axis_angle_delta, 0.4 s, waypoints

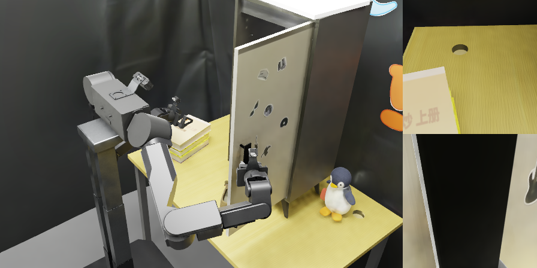R 234 -449 506, 47 86 -17, 88 -48 0, 27. L 443 233 280, 93 1 -37, 0 -100 -2, 99. Camera -552 -1254 1394, 49 66 -56, 80 -59 0

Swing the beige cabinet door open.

right position: 0.0 -1.0 -0.1; rotation: -0.15 0.32 0.93 1.6; gripper: 0.9
left gripper: 9.9
